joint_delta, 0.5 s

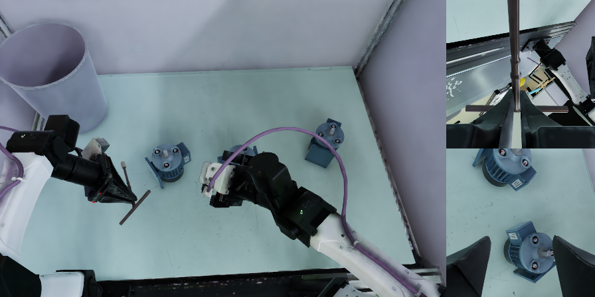R joints 45 71 57 -15 -11 -40, 267 -20 229, 48 74 -48, 84 -21 50, 67. L joints 3 81 71 -81 42 -27, 205 192 213, 4 -68 -73, 50 -62 60, 7. Camera -41 -21 926, 47 0 -88, 4 -100 2

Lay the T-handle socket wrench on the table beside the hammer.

R467656693283478405501 L625500470495365714493
